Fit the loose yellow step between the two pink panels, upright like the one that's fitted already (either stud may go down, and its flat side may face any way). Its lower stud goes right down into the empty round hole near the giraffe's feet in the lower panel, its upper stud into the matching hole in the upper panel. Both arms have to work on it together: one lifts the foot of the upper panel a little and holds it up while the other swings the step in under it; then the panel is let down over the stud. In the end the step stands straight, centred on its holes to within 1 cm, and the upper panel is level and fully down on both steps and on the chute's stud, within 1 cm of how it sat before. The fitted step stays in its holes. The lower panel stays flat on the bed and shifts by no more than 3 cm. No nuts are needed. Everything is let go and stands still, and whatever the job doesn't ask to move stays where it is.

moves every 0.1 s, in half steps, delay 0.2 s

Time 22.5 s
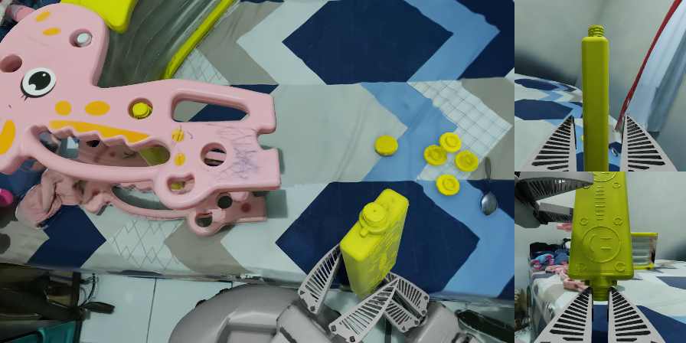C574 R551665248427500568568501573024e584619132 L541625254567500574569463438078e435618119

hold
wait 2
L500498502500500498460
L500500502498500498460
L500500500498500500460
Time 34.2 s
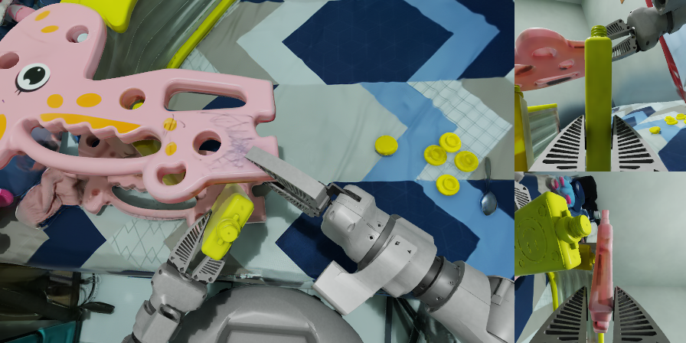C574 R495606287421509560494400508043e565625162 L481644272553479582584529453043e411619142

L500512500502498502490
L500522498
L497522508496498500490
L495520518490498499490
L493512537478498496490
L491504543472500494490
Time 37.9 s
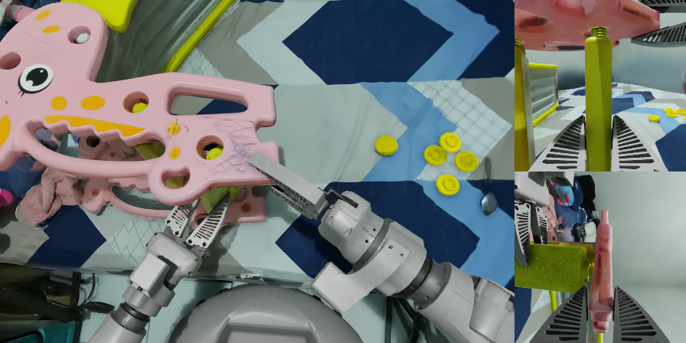C574 R495611287421504561498400503043e564625160 L478649288551506586586504449043e405615140

R500518498502500504490
R500516500
R500514500502500502490
R502514500
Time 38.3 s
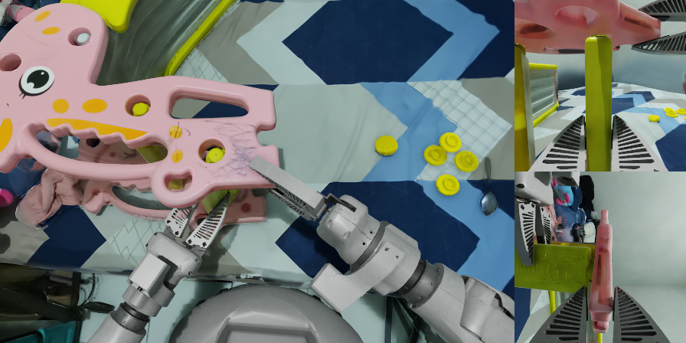C574 R495614286421501561500400502043e563625159 L478649288551506586586504449043e405615140

R502514500502500502490
R500510500
R500510500
R502512500500500500490
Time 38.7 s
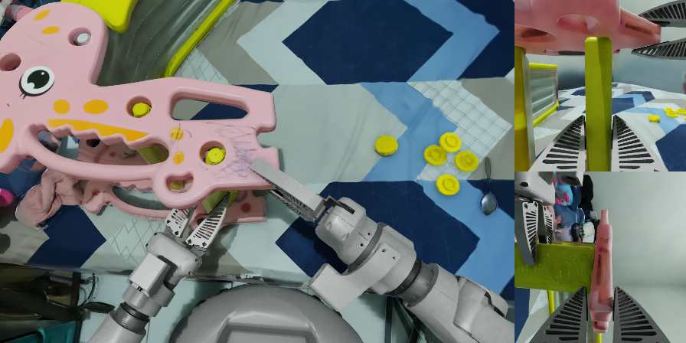C574 R495615286420499561502400500043e563625159 L477649288551506586586504449043e405615140

R502512500
R500512500
R500510500
R500510500
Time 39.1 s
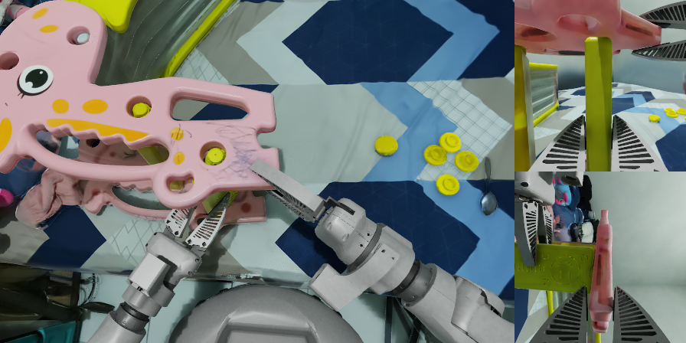C574 R495616286420498561503400500043e563626159 L477649288550506586586504449043e405615140

R500510500
R500510500
R500508500
R500508500
R502508500
R502508500
R500506500
hold
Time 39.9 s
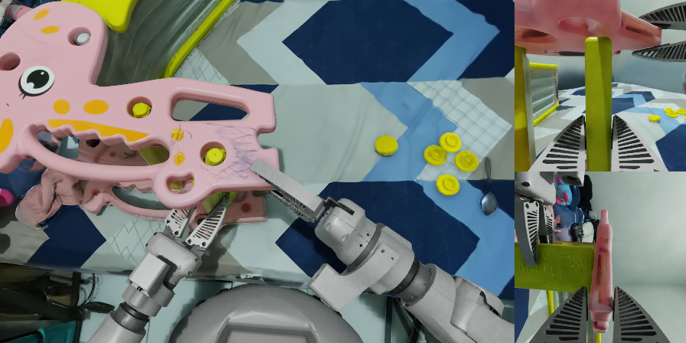C574 R495617286421498561502400500043e563626159 L477649288550506586586504449043e405615140

hold
R500502500500500500533 L500500500500500500530
R500502500500500500533 L500500500500500500529
R500500500500500500529 L500500500500500500527
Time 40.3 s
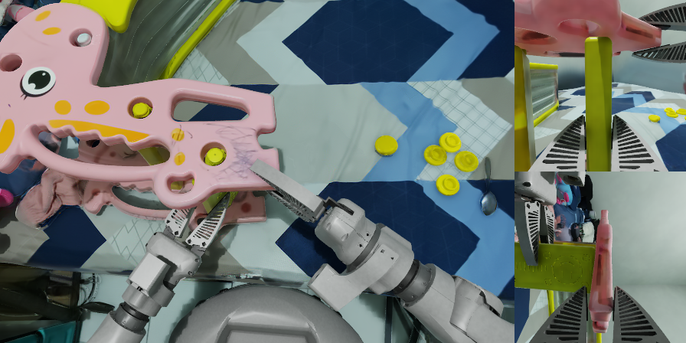C574 R495617286421499561502400500057e563626159 L477650288550507586586504449055e405615140

R500496500500500502506 L502496500502502500505
L502496500
R500496500 L500494500
R500496498 L500494500
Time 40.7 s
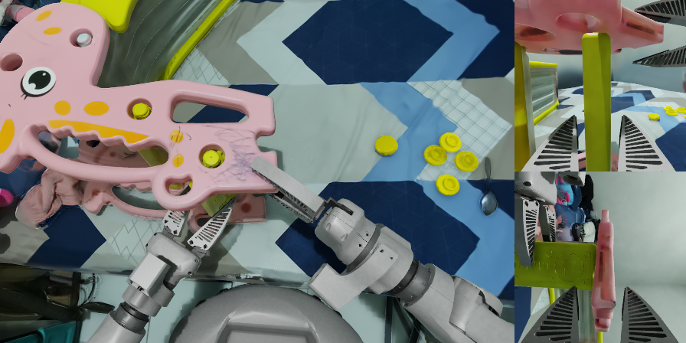C574 R495618286421499561502400500074e563626159 L477650288551507586586504449070e405615140

L502496500
hold
R515498489 L489496481
R530498476 L477496459
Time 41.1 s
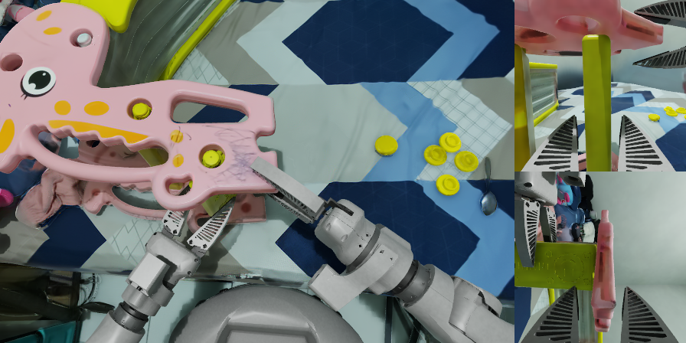C574 R496617286421498561503400500074e564626157 L477649288551506586586505449070e404614139

R540504467 L468502442
R542506465 L467504434
R538506467 L470504438
R523506478 L483506459
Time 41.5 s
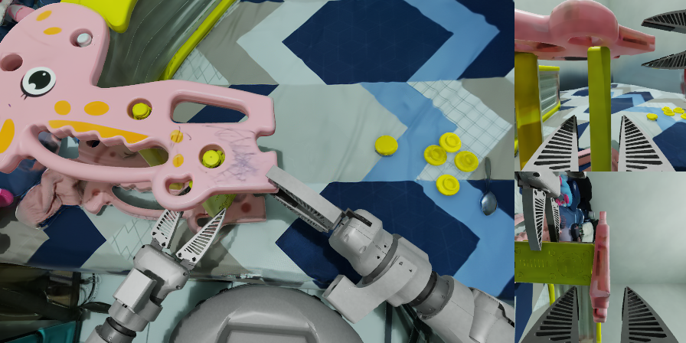C574 R503616281421498561503400500074e566625154 L471648279551506586586505449070e402611133

R519506483 L486504467
R523504482 L482500467
R521504483 L484502467
R517504483e525494484 L488504473
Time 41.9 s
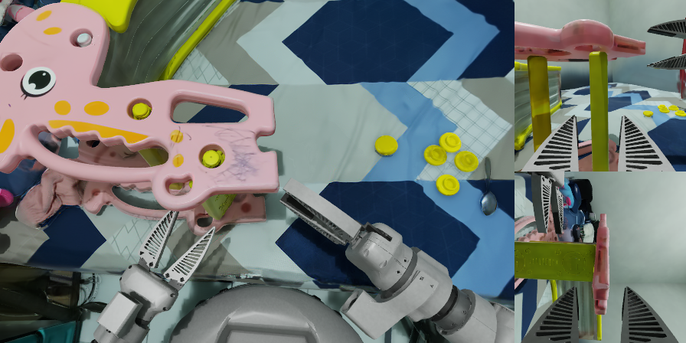C574 R509617277421498561503400500074e570625150 L467648271551506586586505449070e399607126

R513502487e525494486 L490502477
R511506491 L491502483
R508504493 L493502484
R510502493 L493502486
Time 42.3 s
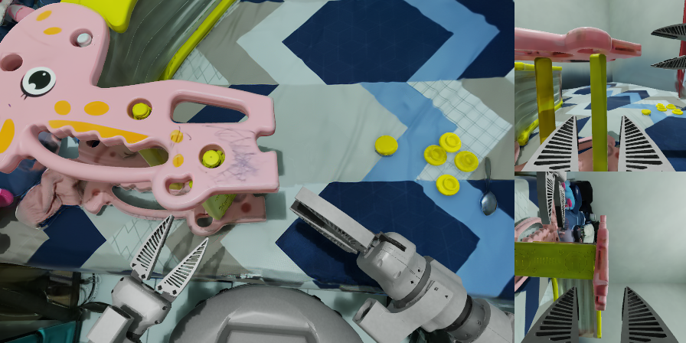C574 R511617274420498561503400500074e573624148 L465648268551506586586505449070e398605123

R510502493 L495502488
R508502493 L495500488
R508502493 L493500488
R504502496e518494495 L495502490
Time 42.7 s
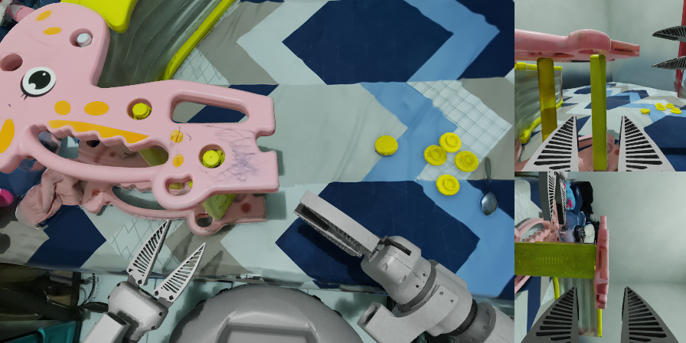C574 R513617273421498561503400500074e575624147 L464648266551506586586505449070e398604122

Re516496497 L500502494
hold
hold
hold
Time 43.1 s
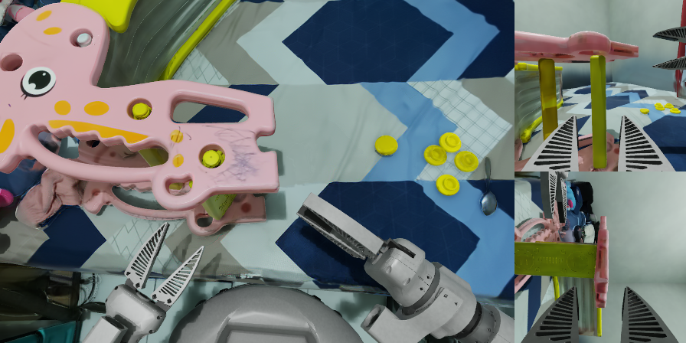C574 R514617273421498561502400500074e576623146 L463648265551506586586505449070e398603121

hold
hold
hold
hold
hold
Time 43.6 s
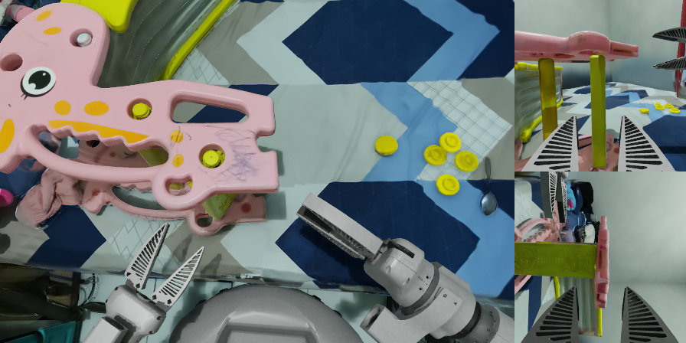C574 R513617273421498561502400500074e576623146 L463648265551506586586505449070e398603121

hold
hold
hold
hold
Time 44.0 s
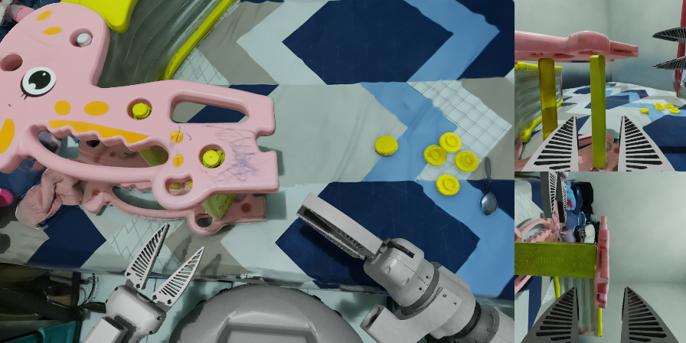C574 R513617273421498561502400500074e576623146 L463648265551506586586505449070e398603121

hold
hold
hold
hold
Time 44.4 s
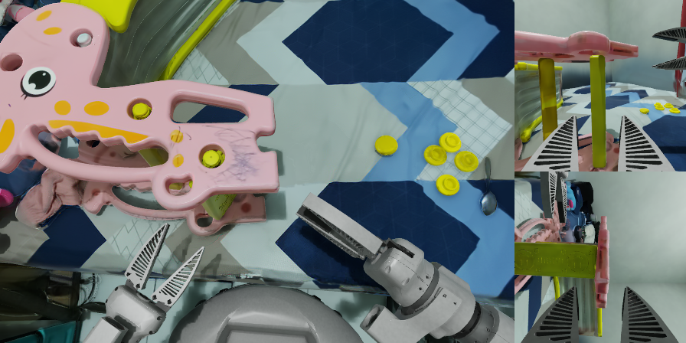C574 R513617273421498561502400500074e576623146 L463648265551506586586505449070e398603121

done
